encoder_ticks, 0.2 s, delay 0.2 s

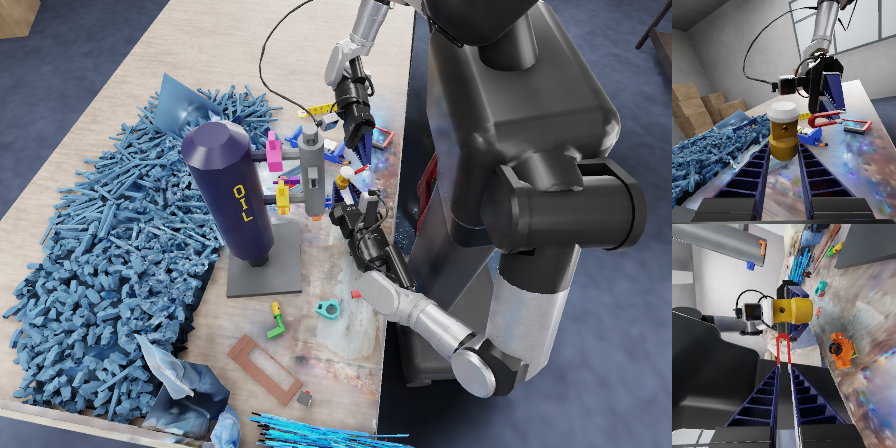R joints -45 -81 97 -92 -5 -70 9, 169 -163 163, -6 99 -14, 29 -12 -95, 17. L joints -7 30 -52 -96 -24 -31 68, 234 -113 150, 27 -95 12, -92 -30 -25, 34. Camera 278 469 887, -3 -53 -85, -100 5 0
1530,1132,3154,1004,1988,1249,2147,17,1972,2387,1461,958,1780,1693,2817,34

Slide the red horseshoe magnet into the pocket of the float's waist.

1530,1135,3153,998,1972,1259,2164,0,1972,2387,1461,958,1780,1693,2817,0
